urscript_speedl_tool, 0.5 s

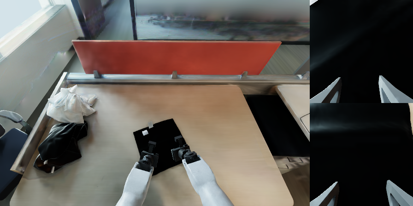R 150 954 378, -20 79 57, 95 1 32, 62. L -17 952 341, 15 80 58, 97 0 -26, 51. Base. Camera 974, 0 78 62, 100 -1 0

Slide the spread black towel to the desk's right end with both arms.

speedl(in_tool([-0.032, -0.006, 0.001, 0.00, -0.01, 0.01]), a=5) # right
rq_move(76) # right
speedl(in_tool([-0.036, 0.002, 0.000, 0.01, -0.03, -0.01]), a=5) # left
rq_move(108) # left
set_base([0.000, 0.000, 0.000])
